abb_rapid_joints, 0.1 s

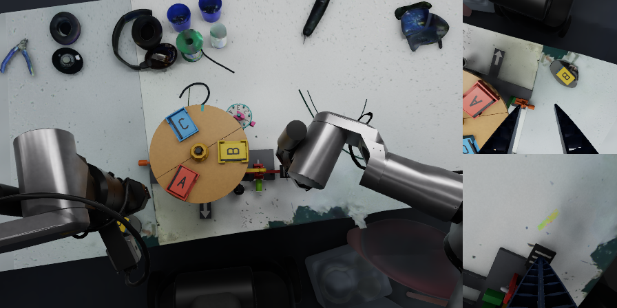R joints -50 -59 67 -100 -63 70 31, 318 -210 46, 0 2 -100, -90 -43 0, 0. L joints -90 66 -86 -125 -87 -72 -7, 267 148 206, -10 -2 -99, -31 95 1, 47. Camera 241 -57 859, 17 -2 -99, -11 -99 0
T_ROB_R: MoveAbsJ [-50.1,-58.7,67.0,-100.4,-62.9,70.4,30.9], vmax, fine, tool0;
T_ROB_R: g_MoveTo 0.0;
T_ROB_L: MoveAbsJ [-90.1,65.9,-86.0,-125.2,-86.8,-71.8,-7.0], vmax, fine, tool0;
T_ROB_L: g_MoveTo 47.0;

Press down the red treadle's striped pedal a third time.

T_ROB_R: MoveAbsJ [-50.9,-59.9,66.3,-102.5,-63.8,71.8,31.7], vmax, fine, tool0;
T_ROB_L: MoveAbsJ [-90.7,64.6,-86.3,-124.0,-85.9,-71.9,-5.4], vmax, fine, tool0;
T_ROB_L: g_MoveTo 46.4;
